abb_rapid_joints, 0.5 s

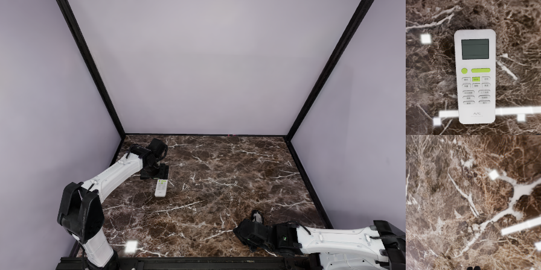R joints 80 77 40 -21 15 111, 123 -99 81, 38 45 -81, -52 -62 -59, 0. L joints -24 102 85 -61 -4 -23, 352 259 122, 21 -3 -98, 0 -100 3, 80. Camera -88 60 874, 69 -2 -72, -1 -100 3
T_ROB_R: MoveAbsJ [79.8,76.7,40.3,-20.6,15.4,111.0], vmax, fine, tool0;
T_ROB_R: g_MoveTo 0.0;
T_ROB_L: MoveAbsJ [-23.9,102.1,85.0,-60.6,-4.1,-22.9], vmax, fine, tool0;
T_ROB_L: g_MoveTo 79.7;

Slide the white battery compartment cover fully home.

T_ROB_L: MoveAbsJ [-23.9,102.0,84.6,-60.7,-4.1,-22.8], vmax, fine, tool0;
T_ROB_L: g_MoveTo 79.9;
